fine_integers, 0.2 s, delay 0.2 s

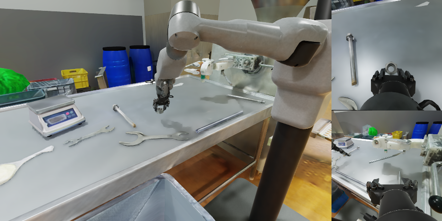R 294 -437 270, 74 34 -58, 41 -91 -1, 89. L 600 306 67, 52 -22 -82, -39 -92 0, 46. Camera -189 867 506, 72 -56 -41, -61 -79 -1
29439,-43655,27026,-25670,-5480,-13160,8940,60044,30615,6734,28357,-5784,8850,4618

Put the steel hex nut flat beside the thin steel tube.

29439,-43656,27026,-25670,-5480,-13160,8940,56010,27087,6888,28411,-5502,8902,0
